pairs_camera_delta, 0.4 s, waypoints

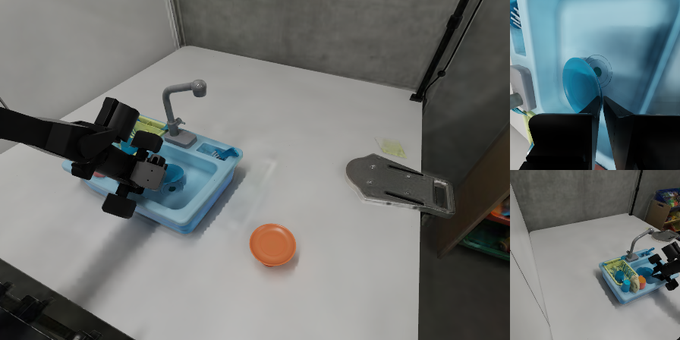R -251 27 647, 15 30 94, -29 92 -25, 2. Camera 576, 1 -70 -71

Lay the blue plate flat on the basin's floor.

position x=-1 y=+3 z=+6 rotation rx=+0.3 ry=-0.3 rz=-0.3 grip=-2
